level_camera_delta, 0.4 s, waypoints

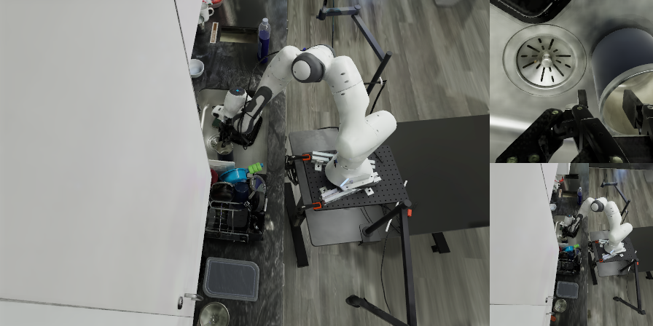R -106 1425 843, -24 95 -21, 34 -12 -93, 42. Camera 1369, 1 89 45, 100 -1 0

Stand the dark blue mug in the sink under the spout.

R499508504502499500458
